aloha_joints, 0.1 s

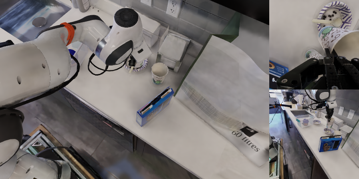R joints 17 0 -16 -122 9 139 55, 609 34 227, 27 12 -96, 83 47 29, 6. Camera 201 -308 949, 35 29 -89, 66 -75 1
[0.299, -0.003, -0.274, -2.137, 0.161, 2.419, 0.967, 0.07]

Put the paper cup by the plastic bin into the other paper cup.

[0.261, 0.057, -0.305, -2.015, 0.216, 2.323, 0.855, 0.08]
